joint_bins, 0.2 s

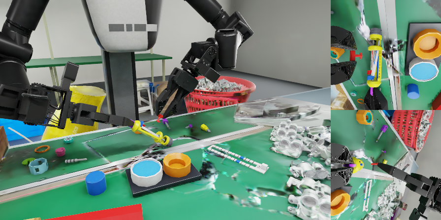R joints 5 -33 18 -84 0 -38 70, 267 -82 113, -6 92 -39, 93 19 31, 6. L joints -22 49 -49 -111 134 46 51, 246 35 115, -9 -56 -82, -3 -82 57, 21. Camera 835 -222 366, -85 39 -34, 42 91 -2

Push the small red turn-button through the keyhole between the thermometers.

128 128 128 128 128 128 128 0 120 120 123 144 132 137 127 17
